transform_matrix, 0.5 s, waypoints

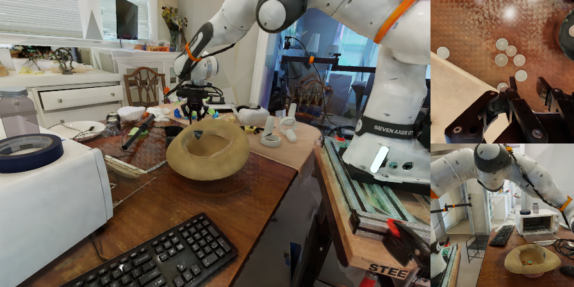R 657 -276 58, -2 -1 -100, 99 14 -2, 34. Camera 285 666 414, 24 -88 -42, -95 -30 7
matrix: -0.140 0.990 -0.021 0.657 0.990 0.140 -0.005 -0.276 -0.002 -0.021 -1.000 0.058; gripper: 0.034

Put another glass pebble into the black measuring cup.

matrix: -0.076 0.997 0.017 0.662 0.997 0.076 -0.009 -0.284 -0.010 0.016 -1.000 0.028
